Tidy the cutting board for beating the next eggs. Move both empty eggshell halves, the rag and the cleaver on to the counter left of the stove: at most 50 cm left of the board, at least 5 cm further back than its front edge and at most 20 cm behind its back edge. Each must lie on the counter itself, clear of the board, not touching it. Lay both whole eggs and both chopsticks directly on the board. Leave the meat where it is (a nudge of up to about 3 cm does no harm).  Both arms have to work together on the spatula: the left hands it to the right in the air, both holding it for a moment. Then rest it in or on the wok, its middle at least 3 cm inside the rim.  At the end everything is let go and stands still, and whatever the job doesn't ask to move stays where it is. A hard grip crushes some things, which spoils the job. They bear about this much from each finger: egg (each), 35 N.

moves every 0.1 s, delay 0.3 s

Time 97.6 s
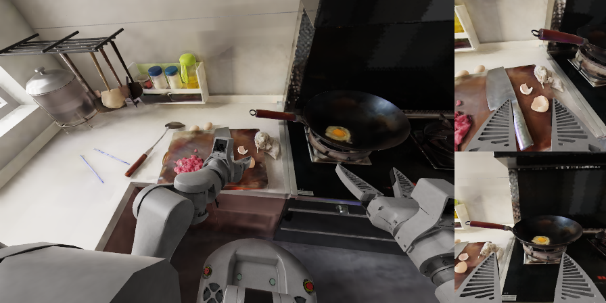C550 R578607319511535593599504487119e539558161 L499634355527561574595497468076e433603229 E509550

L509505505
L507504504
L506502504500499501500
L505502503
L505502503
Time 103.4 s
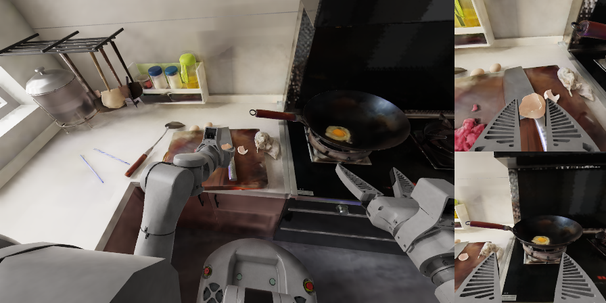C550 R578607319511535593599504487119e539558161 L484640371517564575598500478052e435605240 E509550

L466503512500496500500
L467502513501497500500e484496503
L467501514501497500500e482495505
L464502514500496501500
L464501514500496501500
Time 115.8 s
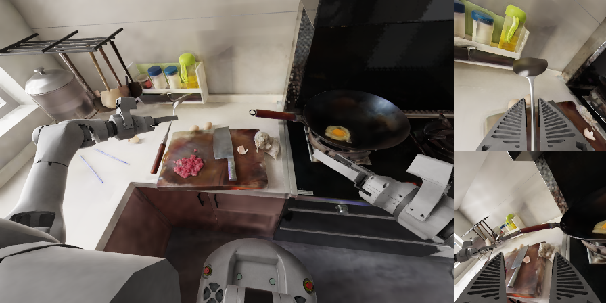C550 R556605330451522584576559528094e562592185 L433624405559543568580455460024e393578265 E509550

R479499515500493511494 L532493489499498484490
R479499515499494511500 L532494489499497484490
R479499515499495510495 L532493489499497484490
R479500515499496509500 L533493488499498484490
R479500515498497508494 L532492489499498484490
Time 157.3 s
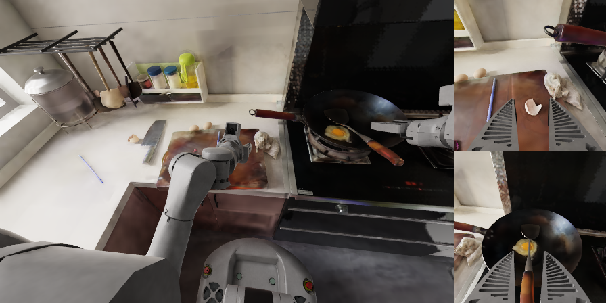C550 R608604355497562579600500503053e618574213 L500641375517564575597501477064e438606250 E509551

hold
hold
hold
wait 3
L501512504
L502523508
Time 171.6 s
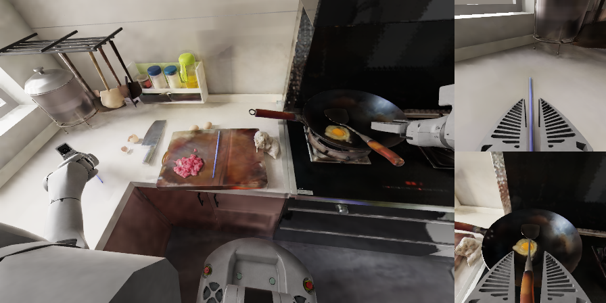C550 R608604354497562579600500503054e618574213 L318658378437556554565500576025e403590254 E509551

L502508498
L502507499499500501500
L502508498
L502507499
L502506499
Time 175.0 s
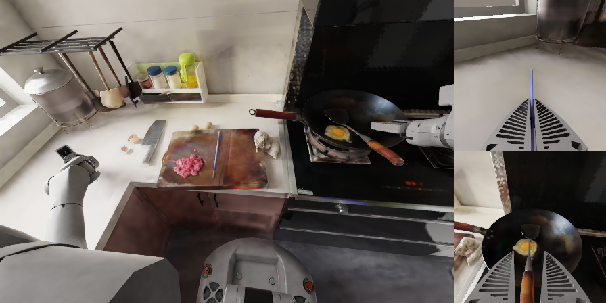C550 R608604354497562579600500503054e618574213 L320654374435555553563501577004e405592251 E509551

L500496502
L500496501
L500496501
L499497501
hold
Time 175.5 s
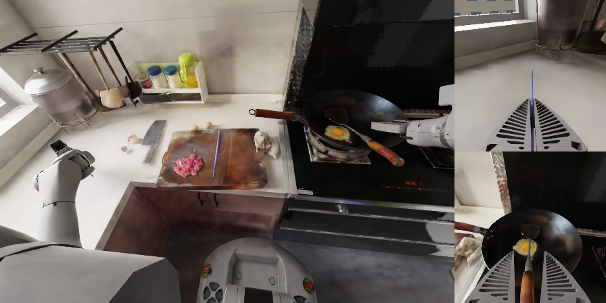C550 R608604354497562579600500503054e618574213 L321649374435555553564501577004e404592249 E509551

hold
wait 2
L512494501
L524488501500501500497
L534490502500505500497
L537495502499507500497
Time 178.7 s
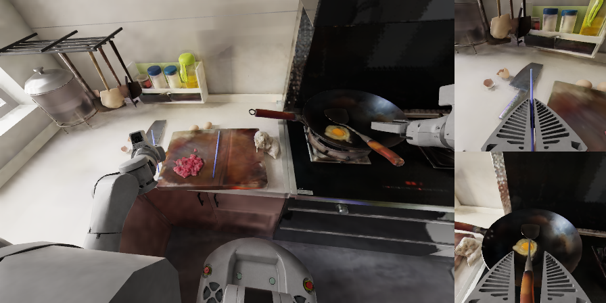C550 R608604354497562579600500503054e618574213 L410642380470556578593500536004e416598233 E509551

L533498502500507500497
L533498503501507500497
L535499503501506500497e506504504
L535498503501506501497e508504505
L536497503500506500497
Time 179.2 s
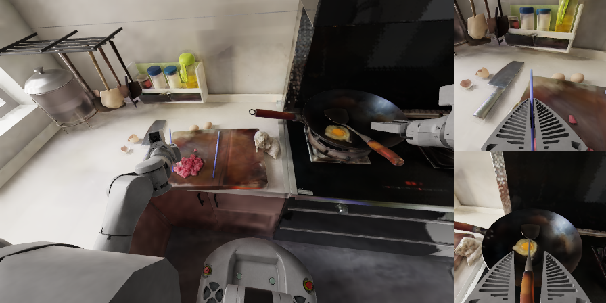C550 R608604355497562579600500503054e618574213 L427643381479556580597500525004e417599234 E509551

L535498504500506500497
L535498504501506500497
L534498504501506500497
L533498504500506500497
L534499504500506500497
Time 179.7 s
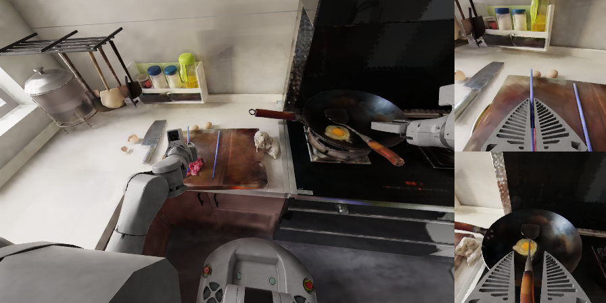C550 R608604354497562579600500503054e618574213 L446643382488556582599500514004e420600237 E509551

L534501503500505501497
L533502502500505501497
L533503502500505500497
L532506502501506500497
L531507501501506500497
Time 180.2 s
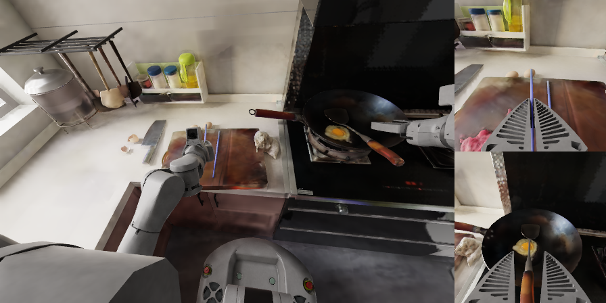C550 R608604354497562579600500503054e618574213 L464643383497556583600500503004e422601242 E509551

L518504501500504501497e505502504
L513507500500503501497
L514512498500503500497
L514512497
L509509497501502500497
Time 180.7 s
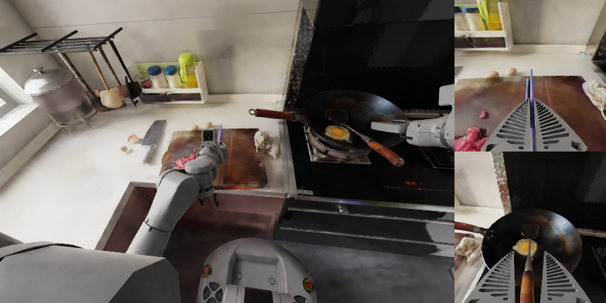C550 R608604354497562579600500503054e618574213 L478646383505556583600500494004e424602245 E509551

L505509497
L501510497
L501509497
L501507497
L501506497
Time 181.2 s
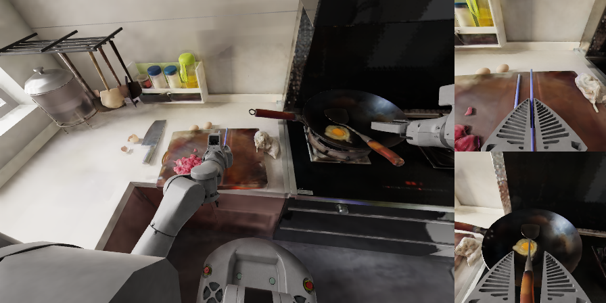C550 R608604354497562579600500503054e618574213 L482650381508555583600500491004e424602245 E509551

L501507497
L501507498
L501505498
L500503499500500500522
L500502499500500500522
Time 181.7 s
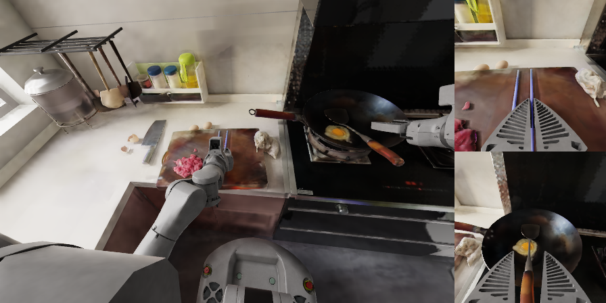C550 R608604355497562579600500503054e618574213 L483653380508555583600500491004e423602244 E509551

L500501499500500501517
hold
hold
hold
hold
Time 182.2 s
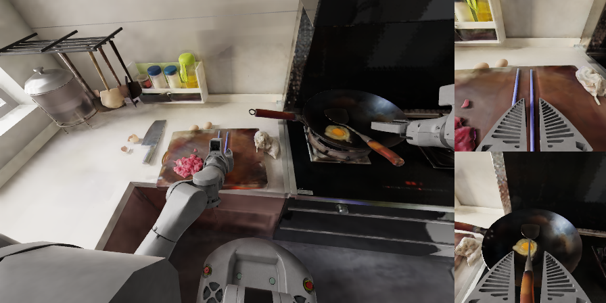C550 R608604355497562579600500503054e618574213 L483655380508556583600500491024e423602243 E509551

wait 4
L496485503499501500500
L493470506499503500505
L490472519499504500509
L490485527498505500507
L488492532499505500508
L488495533499505500506
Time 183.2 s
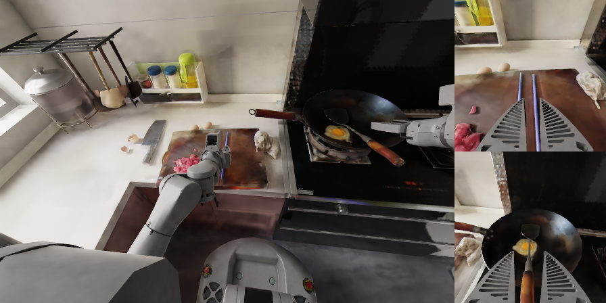C550 R608604355497562579600500503054e618574213 L481650381508557582599501490026e423602244 E509551

L487497533498504500508
L487496533498504500505
L487495533499505500507
L486495534499505501506
L485495534498504501508
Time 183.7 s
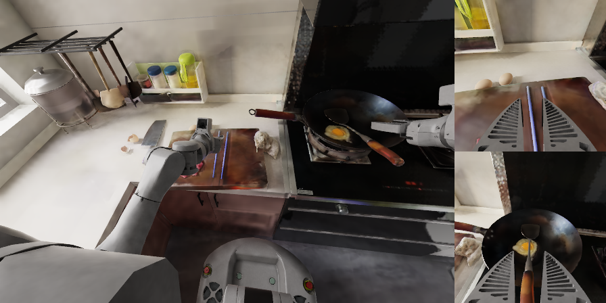C550 R608604354497562579600500503054e618574213 L474647396515560578598500481039e417598259 E509551

L486495534498504500506
L486495534499505500508
L486494534499505500506
L486493532499504500508
L487492529500503501506
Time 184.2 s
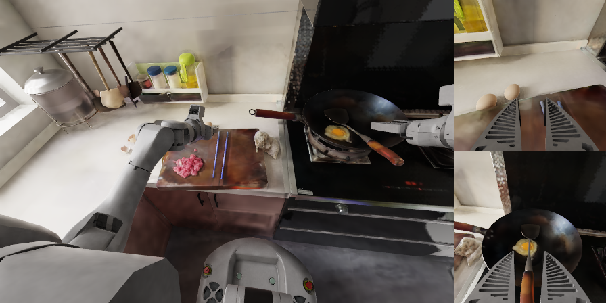C550 R608604354497562579600500503054e618574213 L468648411521564574596500473050e412591275 E509551

L489492524500502501500
L493493515
L495494513500501500505
L496496512500502500505
L494494513
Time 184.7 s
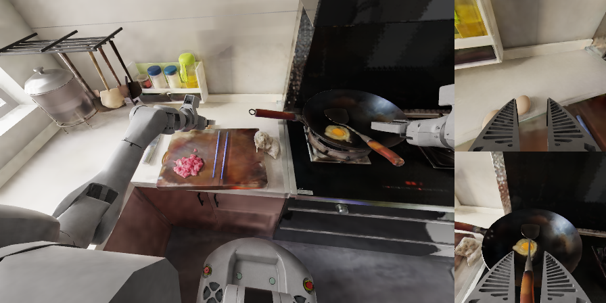C550 R608604354497562579600500503054e618574213 L463647423525566571594500467058e409582287 E509551

L495495511
L497496509500501500500
L498496508
L497495509
L498496508
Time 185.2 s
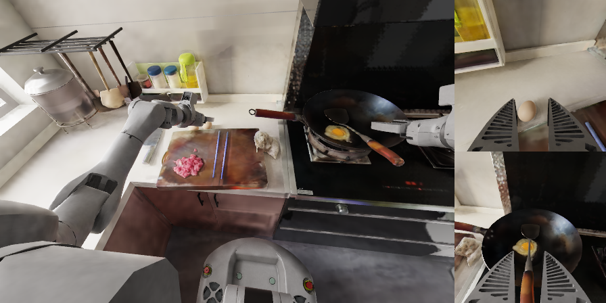C550 R608604354497562579600500503054e618574213 L461647427526567570594500465062e409579291 E509551

L498496507501501500500
L498496505
L498497503
L500497502
L500497501
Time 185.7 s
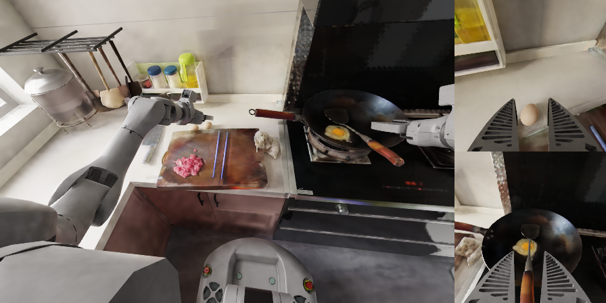C550 R608604354497562579600500503054e618574213 L460647430526567569593500464062e410577294 E509551

L500498501
L500498501
L501498501
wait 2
L501512503494500502500
L501526505487500504500
L500527508486500504500
L501521509488500504500
L502516507493499502500
L503512507
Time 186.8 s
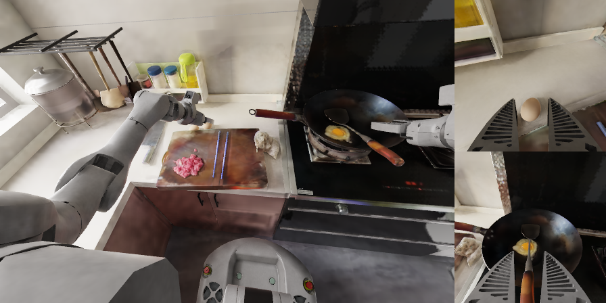C550 R608604354497562579600500503054e618574213 L460655430524575561593500463062e413573301 E509551

L503508503500500500495
L502503501500500500495
L502500501500500500494
L501500500500500500494
L501500500500500500494
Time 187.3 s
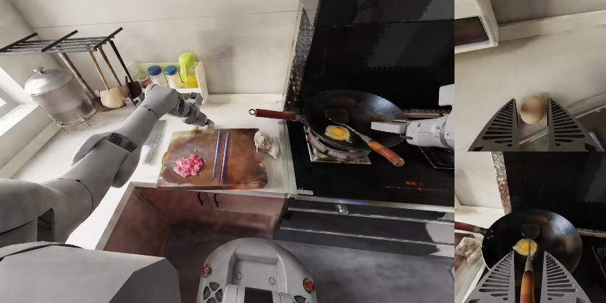C550 R608604354497562579600500503054e618574213 L460662432521581555593500464059e421566310 E509551

L501500500500500500494
L501500500500500500494
L501500500500500500494
L500500500500500500494
L500500500500500500495
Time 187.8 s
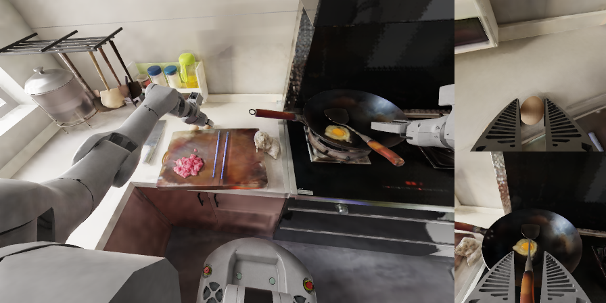C550 R608604354497562579600500503054e618574213 L460662433521581555593500464047e421566310 E509551

L500500500500500500495
L500489499500500500507
L499478498
L499474498506500497500
L499477498511500495500
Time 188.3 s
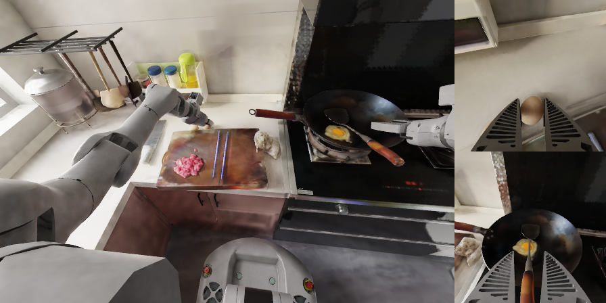C550 R608604354497562579600500503054e618574213 L461661433521581555593500464045e420567309 E509551

L498483494512500496500
L499483493513500495500
L500491494508501497500
L499502493
L500501498
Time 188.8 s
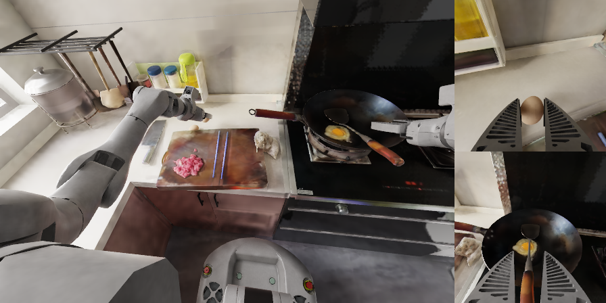C550 R608604354497562579600500503054e618574213 L460649433525572565593500464045e413572301 E509551

hold
hold
L501500487499495499500
L500500474499491499500
L504506463499491500500
L505508460499491500500
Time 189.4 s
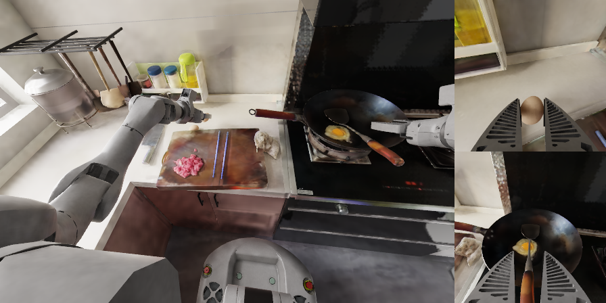C550 R608604354497562579600500503054e618574213 L460647432527566570593501464045e410576295 E509551

L505508460498491499500
L505509462498492499500
L505507475499496499500
L505508479499495499500
L500506480499492500500
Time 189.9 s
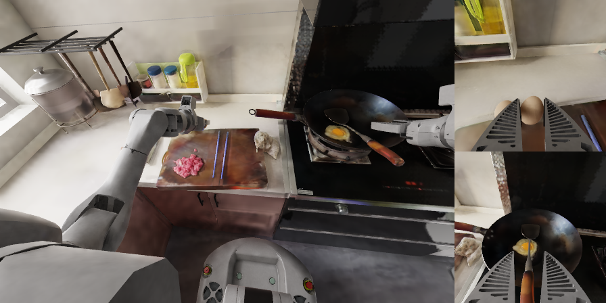C550 R608604354497562579600500503054e618574213 L458645419514566574598501481045e413588281 E509551

L503507479499492499500
L503506484499494499500e507507488
L501507488495496500500e506502502
L499506492493497501500
L500504495492497500500
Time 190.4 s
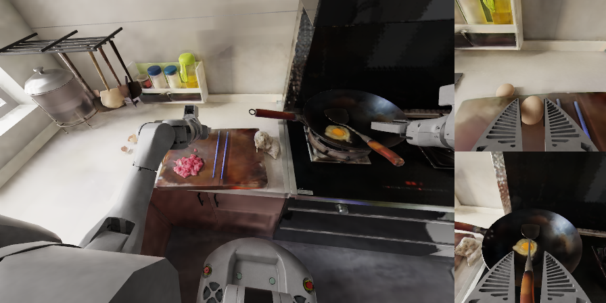C550 R608604354497562579600500503054e618574213 L459648407505567574600500493045e420596272 E509551

L502503496495499499500
L503503498495500500500e499494513
L501506498494500500500e497492516
L496504500493500501500
L497504499493500501500
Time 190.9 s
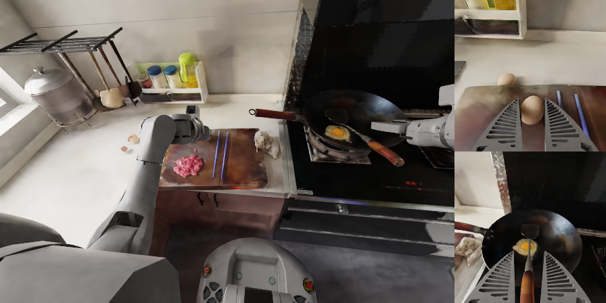C550 R608604354497562579600500503054e618574213 L459650404502573568600500498045e424597274 E509551

L501502500496500500500
L503501500499500499515e496496505
L501501500500500500515e494496502
L496501501500500501510
L498501499
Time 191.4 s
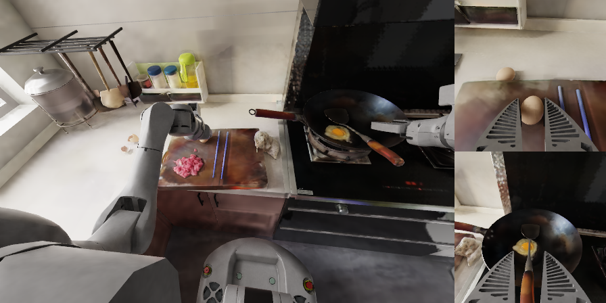C550 R608604354497562579600500503054e618574213 L460653403502580561600500498047e425595281 E509551

hold
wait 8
L499483497508500500500
L498465493515500500500
L491468499514499500500
L485477509510499500500
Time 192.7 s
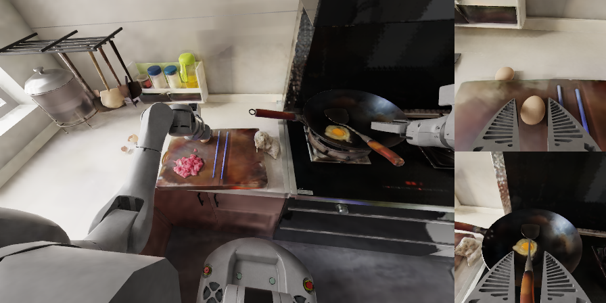C550 R608604354497562579600500503054e618574213 L459652403502578562600500497058e423594281 E509551

L480486521505499500505e479486505
L479492527502500501505e480482518
L478496532501500501505
L479497533
L485498521
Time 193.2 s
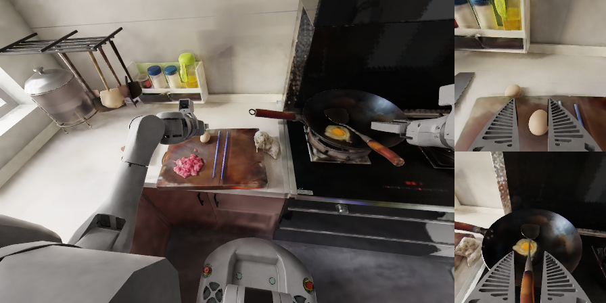C550 R608604354497562579600500503054e618574213 L455641407502567574600499498061e415593273 E509551

L487500518
L489504519
L486503520
L491500513e494490509
L492501510501499500505e495492506
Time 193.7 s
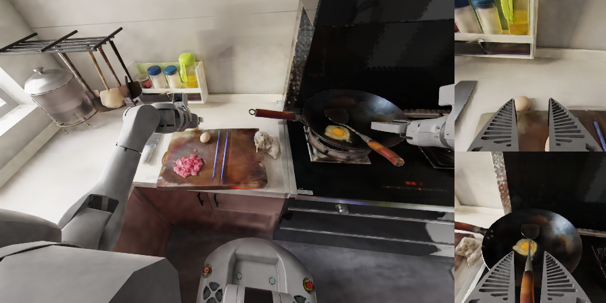C550 R608604354497562579600500503054e618574213 L448641418502567574600499497064e410587281 E509551

L492503509501499500505
L494505509
L494504508
L495502507
L495501506
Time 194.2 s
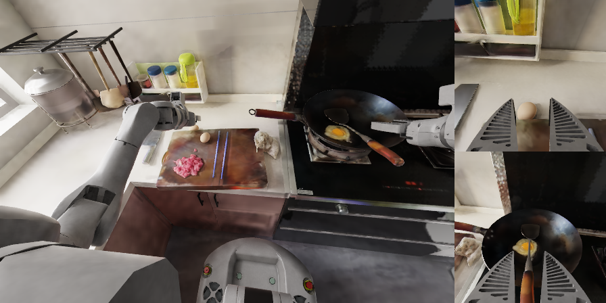C550 R608604354497562579600500503054e618574213 L444643423502567574600499498068e409583284 E509551

L496502506
L496502506
L496502505
L497500504
L498499503
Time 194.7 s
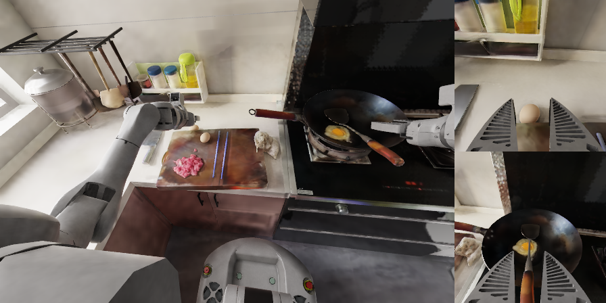C550 R608604354497562579600500503054e618574213 L442646425502567574600499498068e409582286 E509551

L499498502
L499499502
L499499502
hold
hold
hold
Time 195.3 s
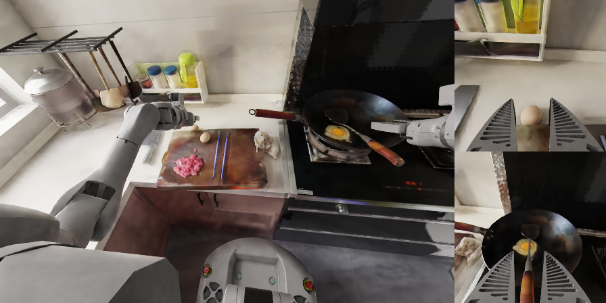C550 R608604354497562579600500503054e618574213 L442646426502567574600499498068e409582287 E509551

hold
L499513502493500501500
L499527504487500501500
L501528506485500500500
L502524507487500500500
L501518507493500500500
L501514505
L501508502500500500495
